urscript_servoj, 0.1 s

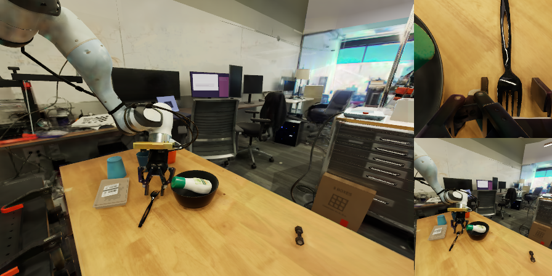R joints 44 56 -32 -106 11 125 -39, 486 32 17, -38 -42 -83, -73 68 0, 50. Camera 281 -483 407, 63 71 -32, 75 -66 1
servoj([0.7667, 0.9714, -0.5660, -1.8526, 0.1981, 2.1877, -0.6809])
rq_move(101)

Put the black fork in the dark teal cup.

servoj([0.7661, 0.9781, -0.5667, -1.8388, 0.2010, 2.1790, -0.6815])
rq_move(103)
